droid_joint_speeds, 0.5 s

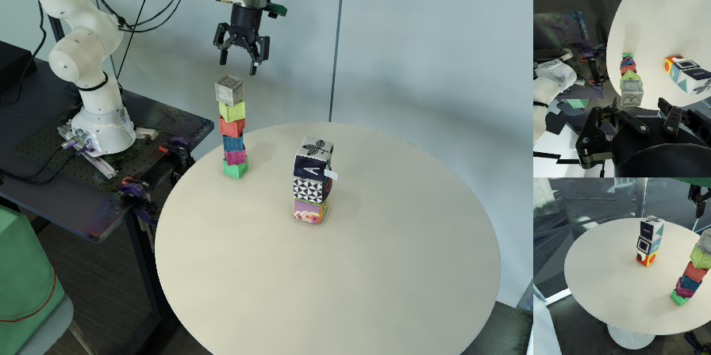R joints 8 -16 15 -127 -15 101 121, 425 96 350, -2 -37 -93, 100 -4 -1, 88. Camera 1067 -875 1115, -35 61 -71, 87 49 -1

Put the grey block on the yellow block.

[-0.01, 0.00, 0.02, 0.06, 0.01, -0.06, 0.00, 0.00]
